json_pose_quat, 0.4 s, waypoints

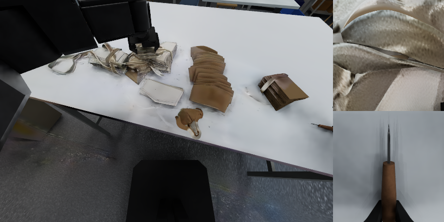R 342 -555 13, 0 0 -100, 94 -34 0, 13. L 707 125 65, 35 6 -94, 17 -99 0, 78. Base. Camera 217 25 355, 50 0 -87, 0 -100 0
{"right": {"position": [0.342, -0.555, 0.013], "rotation": [0.001, 0.818, 0.575, 0.000], "gripper": 0.013}, "left": {"position": [0.707, 0.125, 0.065], "rotation": [0.013, -0.980, -0.084, -0.179], "gripper": 0.078}, "base": [0.000, 0.000, 0.000]}

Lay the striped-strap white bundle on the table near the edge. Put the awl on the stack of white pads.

{"right": {"position": [0.344, -0.554, 0.013], "rotation": [0.001, 0.820, 0.572, 0.010], "gripper": 0.000}, "left": {"position": [0.708, 0.127, 0.066], "rotation": [0.019, -0.980, -0.086, -0.178], "gripper": 0.038}, "base": [0.000, 0.000, 0.002]}
